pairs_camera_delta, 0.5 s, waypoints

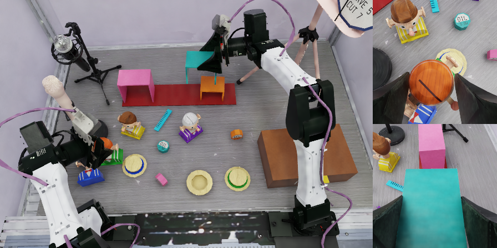R 51 -214 966, -97 5 23, 7 -86 50, 70. L -246 63 876, 58 -33 74, 75 56 -34, 56. Camera 957, -4 -49 -87

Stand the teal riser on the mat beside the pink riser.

R: position x=-71 y=+5 z=+22 rotation rx=+5.1 ry=-4.2 rz=-2.5 grip=-41 | L: position x=+0 y=+0 z=+0 rotation rx=-0.2 ry=+0.1 rz=+0.1 grip=-40
